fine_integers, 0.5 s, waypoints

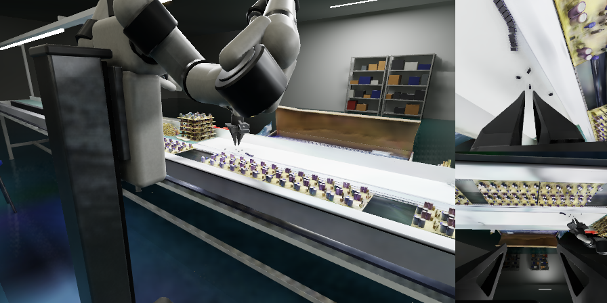R 274 -245 313, 54 1 -84, -2 100 0, 89. L 555 90 36, 4 4 -100, -83 56 -1, 13. Camera -376 -634 334, 74 62 -28, 64 -77 0
27444,-24474,31252,-223,25658,23,8932,55532,9014,3574,-14579,27264,262,1308

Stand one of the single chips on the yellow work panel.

27444,-24475,31252,-223,25658,23,8923,55309,9114,1275,-14792,27152,339,1400
